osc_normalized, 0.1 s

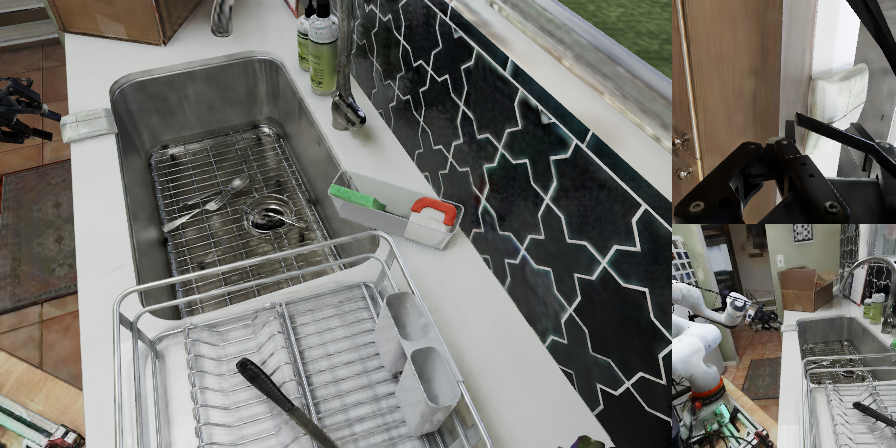R 519 122 276, 53 -56 -64, 46 -45 77, 48. Camera 11 -739 920, 59 26 -76, 40 -92 0

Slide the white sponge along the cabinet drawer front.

[0.000, 0.000, 0.000, 0.000, 0.000, 0.000, -0.08]
